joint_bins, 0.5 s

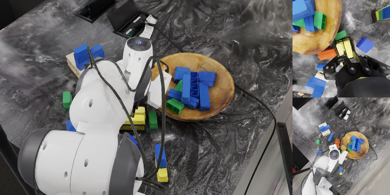R joints 17 -23 -4 -151 5 131 -86, 394 110 103, 4 10 -99, -99 -9 -5, 34. Camera -258 -250 1070, 58 27 -77, 43 -90 0

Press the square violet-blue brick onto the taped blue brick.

113 114 123 110 145 149 168 99
